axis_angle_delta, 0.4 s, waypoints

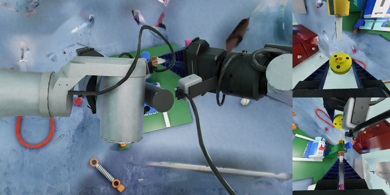R 444 -61 130, 31 82 -48, 70 15 70, 12. L 407 115 128, 42 30 -86, -85 -20 -49, 67. Camera 155 -2 858, 27 -3 -96, -1 -100 3

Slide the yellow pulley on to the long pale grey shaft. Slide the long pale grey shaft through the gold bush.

right position: -0.1 0.3 0.0; rotation: 0.29 -0.61 0.74 0.8; gripper: 2.7
left position: 0.0 0.0 0.0; gripper: 2.7
